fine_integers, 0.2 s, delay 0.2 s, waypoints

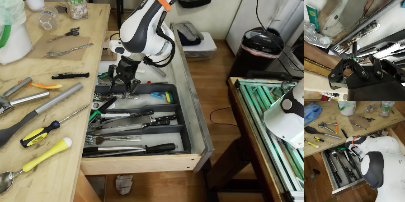R 615 -146 111, 35 32 -88, -84 52 -14, 58. Camera 501 367 666, -4 -65 -76, -100 -1 6
61518,-14626,11090,-13310,23024,1399,5807

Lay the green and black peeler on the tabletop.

62701,-15127,10453,-13472,22698,961,5807
